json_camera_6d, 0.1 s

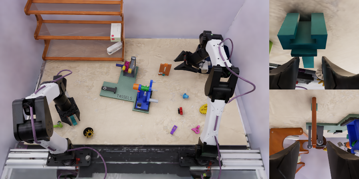R 232 -135 1057, -51 37 78, -9 87 -48, 49. L -309 156 983, 6 58 81, 86 -45 25, 42. Camera 966, 1 -48 -88
{"right": {"position": [0.232, -0.135, 1.057], "rotation": [0.858, 0.313, 0.408, -0.091, 0.873, -0.480], "gripper": 0.049}, "left": {"position": [-0.309, 0.156, 0.983], "rotation": [-0.511, -0.683, 0.523, 0.857, -0.449, 0.252], "gripper": 0.042}}

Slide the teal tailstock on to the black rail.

{"right": {"position": [0.232, -0.136, 1.057], "rotation": [0.858, 0.312, 0.408, -0.091, 0.874, -0.478], "gripper": 0.049}, "left": {"position": [-0.308, 0.164, 0.987], "rotation": [-0.512, -0.673, 0.533, 0.856, -0.450, 0.254], "gripper": 0.042}}
